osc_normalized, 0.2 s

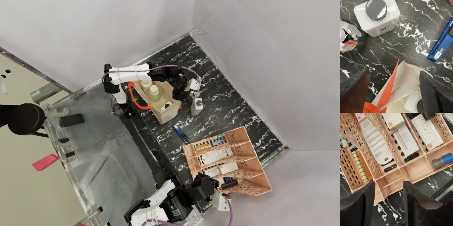R 165 -354 309, 63 -41 -66, -67 -71 -20, 33. L 332 56 264, 38 -62 -69, -79 -60 10, 56. Camera 91 -147 1044, 14 21 -97, 83 -55 0

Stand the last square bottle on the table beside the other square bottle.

[-0.009, -0.120, -0.127, 0.030, 0.092, -0.203, 0.29, -0.145, 0.093, 0.050, -0.023, -0.013, -0.133, -0.24]
